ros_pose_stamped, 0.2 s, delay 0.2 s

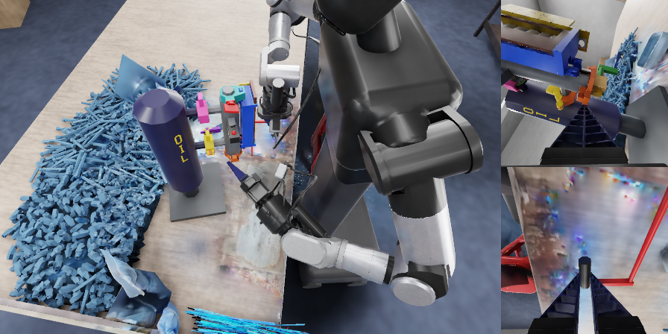R 158 -264 34, -2 -10 -99, 100 -5 -2, 18. L 313 32 212, 58 -80 15, -11 -25 -96, 0. Camera 278 469 887, -3 -53 -85, -100 5 0
right_pose: {position: {x: 0.1578, y: -0.2638, z: 0.0344}, orientation: {x: 0.723, y: 0.689, z: -0.044, w: 0.030}}
right_gripper: {position: 0.0179}
left_pose: {position: {x: 0.3131, y: 0.0315, z: 0.2122}, orientation: {x: -0.277, y: 0.592, z: -0.742, w: 0.147}}
left_gripper: {position: 0.0000}

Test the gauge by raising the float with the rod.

right_pose: {position: {x: 0.1563, y: -0.2699, z: 0.0263}, orientation: {x: 0.703, y: 0.705, z: -0.079, w: 0.043}}
right_gripper: {position: 0.0000}
left_pose: {position: {x: 0.3134, y: 0.0318, z: 0.2121}, orientation: {x: -0.276, y: 0.592, z: -0.742, w: 0.147}}
